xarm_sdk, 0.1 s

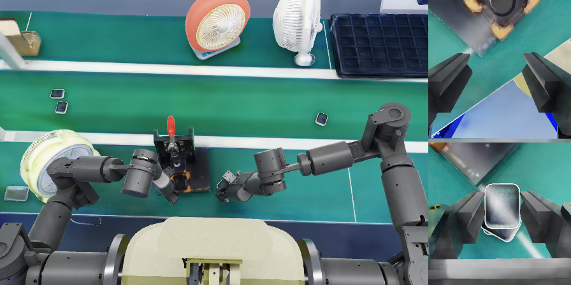R 310 -37 54, 26 32 -91, 77 -64 0, 36. L 276 160 88, 2 -1 -100, -64 -77 -1, 53. Camera -31 9 1236, 39 0 -92, 2 -100 1
right.set_servo_cartesian([310.3, -36.7, 54.1, -179.8, -24.5, 50.2])
right.set_gripper_position(391)
left.set_servo_cartesian([276.2, 160.1, 87.6, -179.6, -1.5, -39.5])
left.set_gripper_position(575)

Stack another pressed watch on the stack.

right.set_servo_cartesian([299.5, -50.3, 42.0, -179.4, -24.5, 50.6])
right.set_gripper_position(284)
left.set_servo_cartesian([276.3, 160.1, 87.6, -179.6, -1.5, -39.5])
left.set_gripper_position(598)
